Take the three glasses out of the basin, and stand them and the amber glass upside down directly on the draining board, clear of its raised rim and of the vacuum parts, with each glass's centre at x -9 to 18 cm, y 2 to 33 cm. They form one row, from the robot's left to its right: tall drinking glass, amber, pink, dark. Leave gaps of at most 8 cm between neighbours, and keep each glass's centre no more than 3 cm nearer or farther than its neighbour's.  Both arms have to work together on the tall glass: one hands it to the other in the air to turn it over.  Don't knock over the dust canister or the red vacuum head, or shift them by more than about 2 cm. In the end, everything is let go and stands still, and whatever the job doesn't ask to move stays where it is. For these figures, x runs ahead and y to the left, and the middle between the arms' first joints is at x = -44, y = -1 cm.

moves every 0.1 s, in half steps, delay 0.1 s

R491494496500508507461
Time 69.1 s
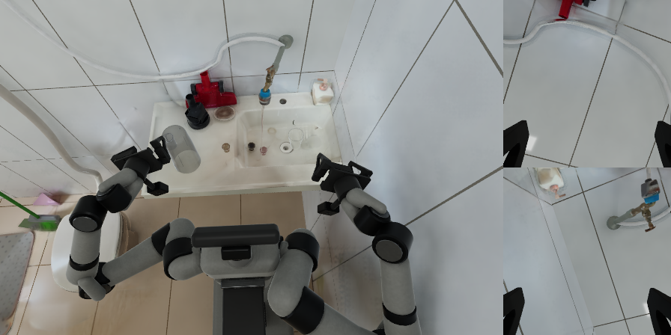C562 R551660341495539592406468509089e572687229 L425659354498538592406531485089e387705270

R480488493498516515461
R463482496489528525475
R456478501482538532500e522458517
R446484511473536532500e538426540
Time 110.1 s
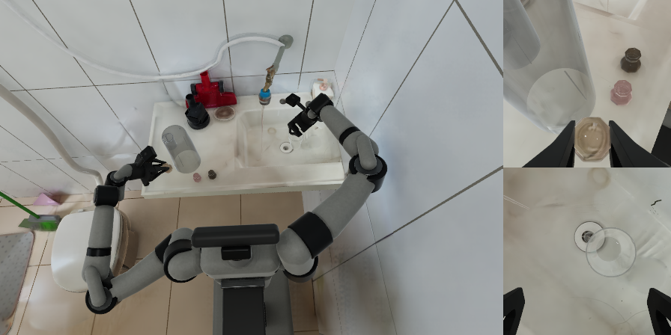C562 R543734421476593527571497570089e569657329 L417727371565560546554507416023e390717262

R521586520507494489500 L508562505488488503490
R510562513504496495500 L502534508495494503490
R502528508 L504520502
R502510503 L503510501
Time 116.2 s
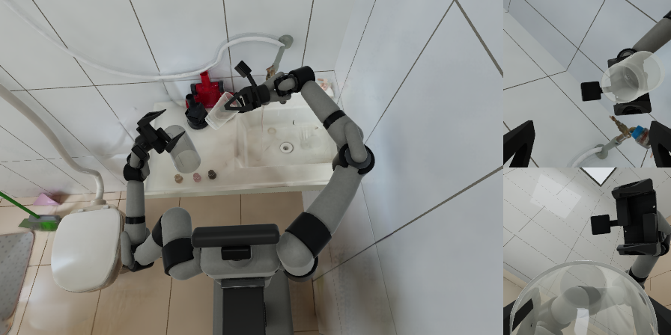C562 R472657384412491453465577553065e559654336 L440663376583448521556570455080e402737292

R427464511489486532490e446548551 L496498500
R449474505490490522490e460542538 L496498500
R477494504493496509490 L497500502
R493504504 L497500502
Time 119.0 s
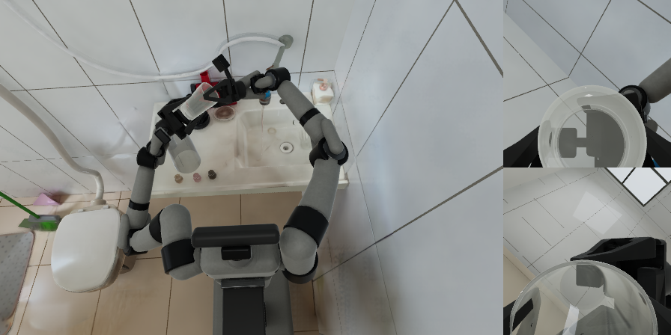C562 R459649386420471448445572543066e549662345 L459650380581447523558569457056e399730303

R500500500500500500523
R500498500501500502505
hold
hold
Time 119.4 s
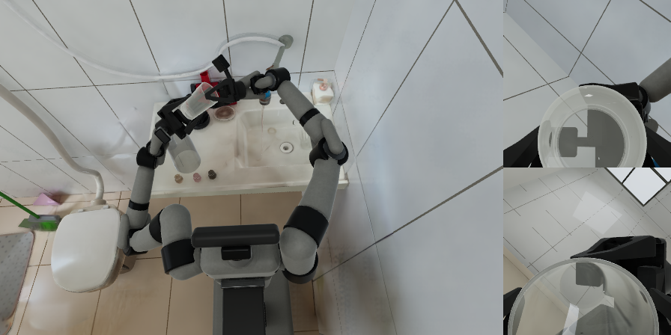C562 R459650386420471448445572543089e549662345 L459650380581447524558569457056e399730302

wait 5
L483498480
L467498459
L438498435496504505490
L416500422492508510490
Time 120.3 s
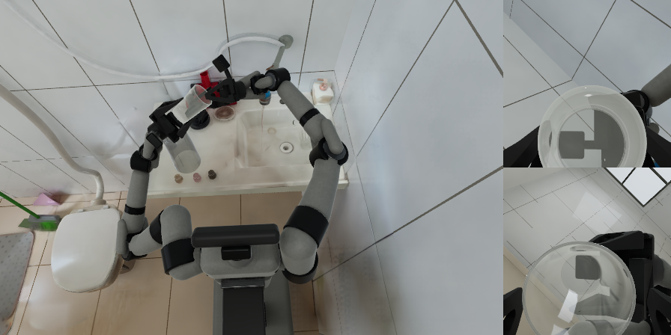C562 R459650387420470448445572543089e549662345 L452648374582447523557570457056e398730297

R506498494 L400510422485508514490
R513494490e518512499 L396526434475508517490e496502419
R524490486e531510493 L391550458466502520490e495492421
R532492483 L399570474457498526490
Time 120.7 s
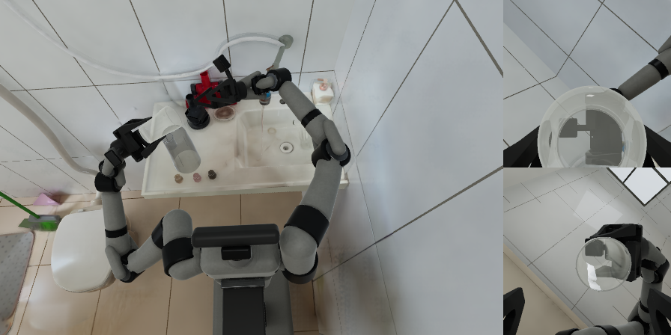C562 R460648385420470447445571544089e552663344 L432649358588460524546571447056e397732282

R539490479 L421592496451494527490
R544486476 L434602511451490527490
R540486476 L455616527448490531490
R534488480 L462616530449488532490
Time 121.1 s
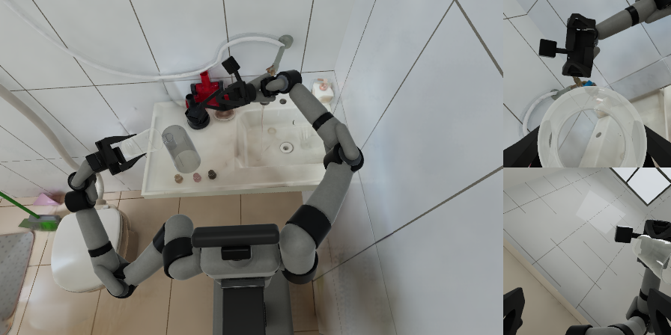C562 R468646380421470447444571543089e559662341 L416667357592488537537558427056e395729272

R526488482 L471620534451488531490
R523488484 L477622535451488531490e477456474
R516490488 L479624536451490531490e474452480
R513494490e511504496 L482626536449492532490
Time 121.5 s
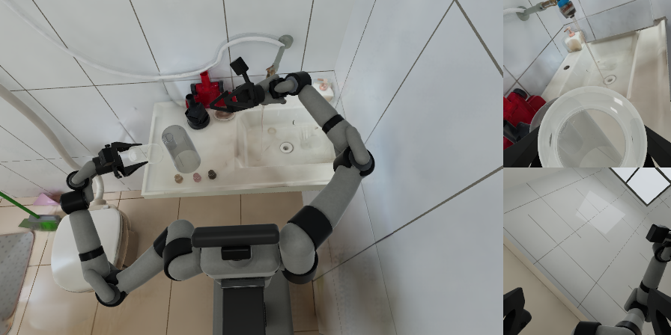C562 R473644377420470448445571544089e564661337 L409691364588522543533538414056e392722267

R505494492e507508500 L483630534449494532490
R503498498 L482632532449494532490
L482624525455496529490
L485614518458500527490
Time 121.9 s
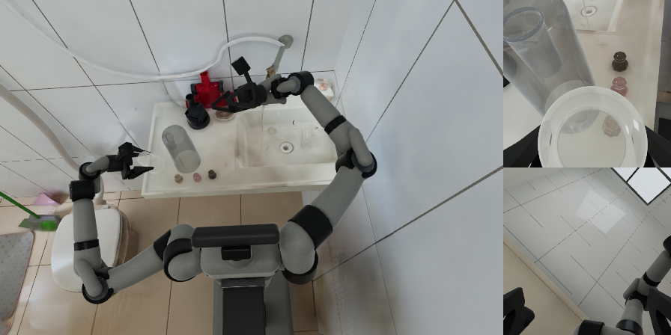C562 R474643376420470448445571544089e566661336 L406715371577554534531515406056e387713269

L490586511471500517490
L494560506483502510490
L497530502493500504490
L497516502
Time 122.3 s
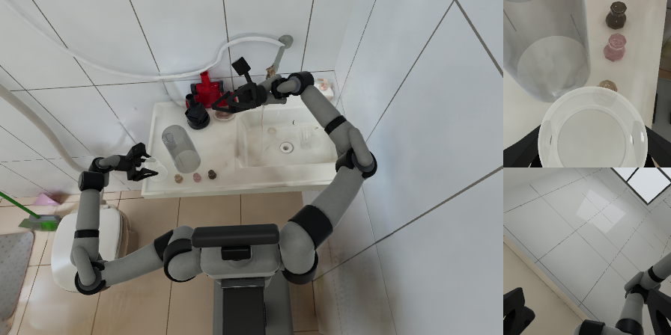C562 R474644376420470448445571544089e566662336 L404730373571567522530501404056e384708273

L499506503
L498504501
hold
L498504501
L498504501
hold
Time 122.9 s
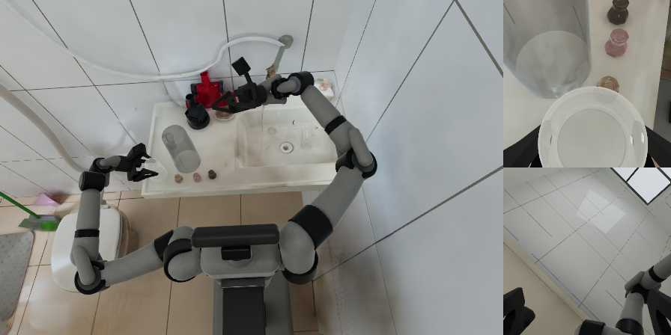C562 R474644376420470448445571544089e566662336 L404731373570567523530500405056e384708273

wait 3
L505518501
L512534505
L514544501
L509538499
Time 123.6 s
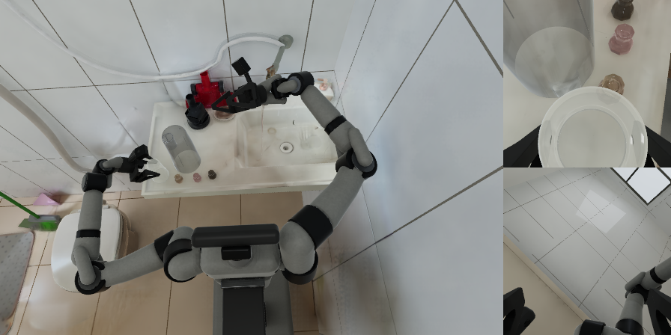C562 R474644376420470448445571544089e566662336 L405735374570567523531501405056e384709273

L504526500
L503520501e504516500
L502510499e504516500
L501492502
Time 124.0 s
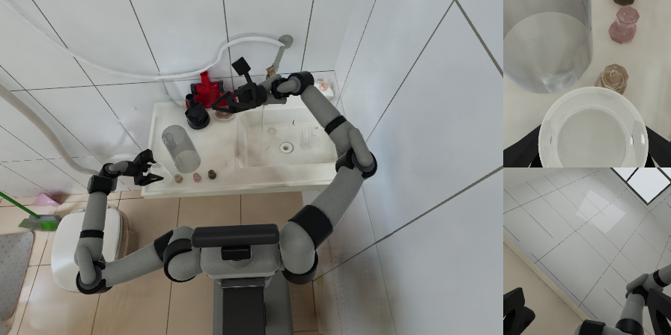C562 R474644376420470448445571544089e566662336 L405742374570568523531500405057e384710272

L500494500
L500494500
L500494500501500502520
L500494500501500502520
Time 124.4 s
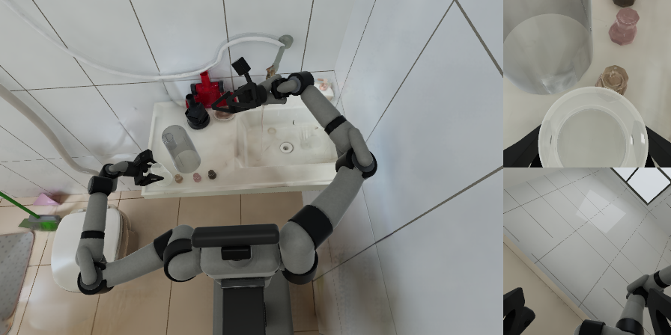C562 R474644376420470448445571544089e566662336 L406742374570568523530501405057e385711272

L501494502500500500518
hold
hold
hold
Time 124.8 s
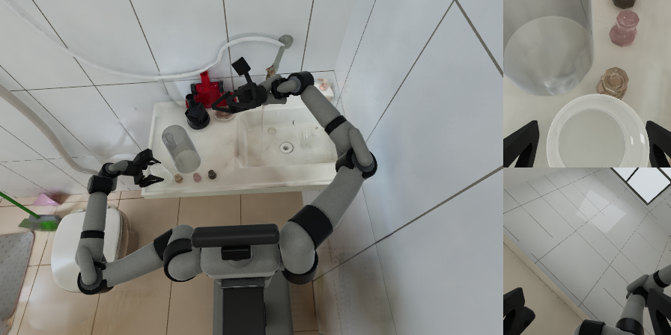C562 R474644376420470448445571544089e566662336 L406741374570568523530501405074e385711272

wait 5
L482490492
L462478488502498499500
L420488487516488495500
L394510486523482491500
L431474494513486495500
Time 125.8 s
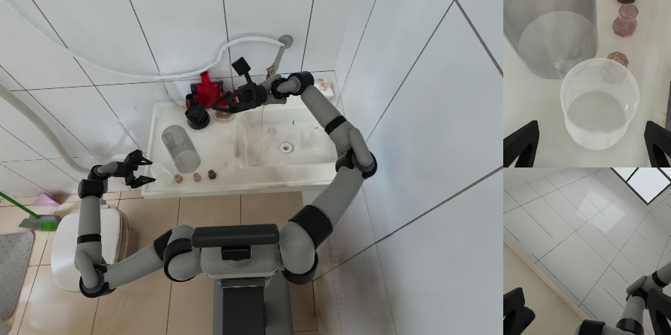C562 R474644376420470448445571544089e566662336 L395738372570565530534506406074e386713271

L487432505501494502500
L511402503495508508500
L506404490488516507500
L497440483487514505500
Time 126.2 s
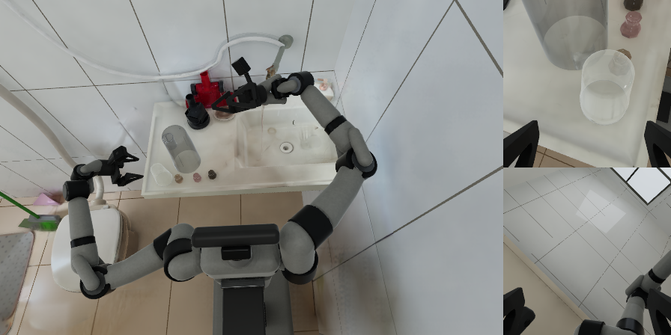C562 R474644376420470448445571544089e566662336 L390726371569565530536505407074e386712271

L493460488492508502500
L498488492494504501500
L504520495493504500500
L504522495495504499500
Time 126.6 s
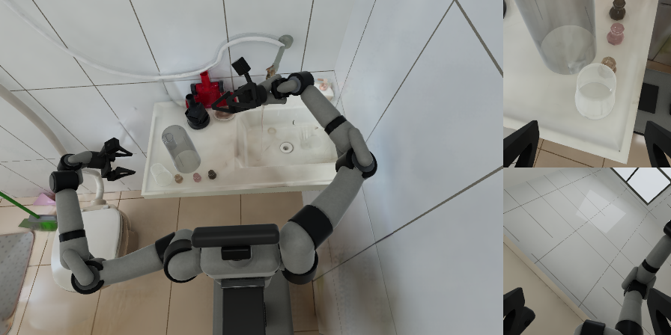C562 R474644376420470448445571544089e566662336 L389716369569568525532502405074e384704273

L502506499
hold
hold
hold
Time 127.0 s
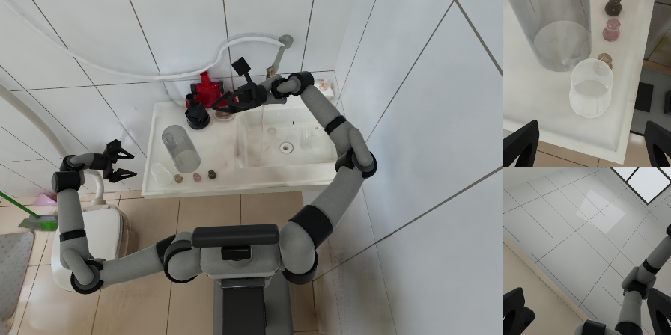C562 R474644376420470448445571544089e566662336 L389718369570568523531500405074e384704273

hold
hold
hold
hold
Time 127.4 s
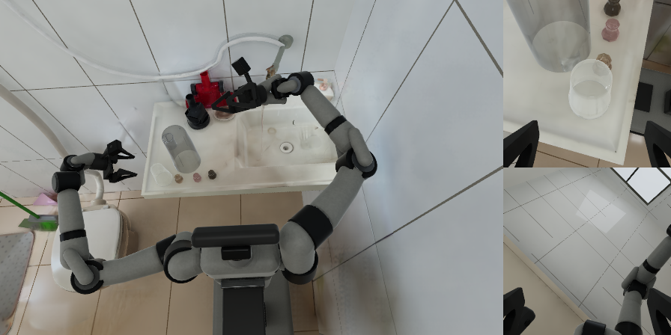C562 R474644376420470448445571544089e566662336 L389719369570568523530500405074e384704273

hold
hold
hold
hold
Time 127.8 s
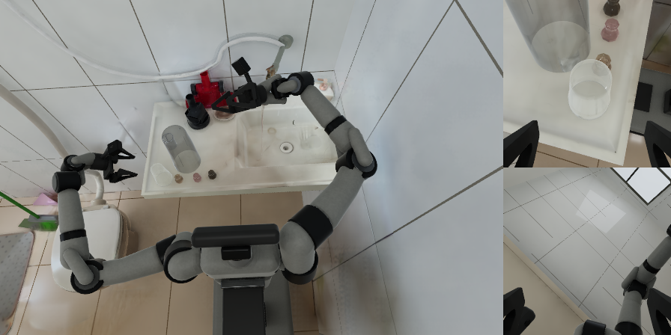C562 R474644376420470448445571544089e566662336 L389719369570568522530500405074e384704273

hold
hold
hold
hold
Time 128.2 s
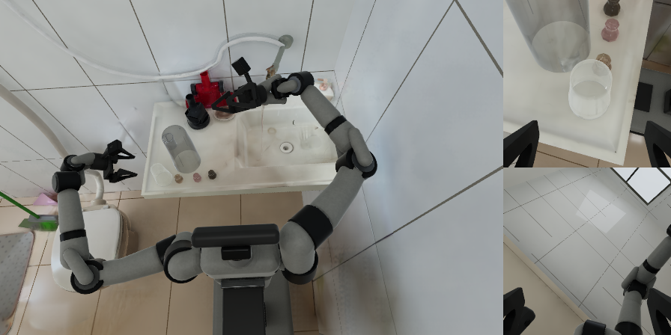C562 R474644376420470448445571544089e566662336 L389719369570568522530500405074e384704273

done
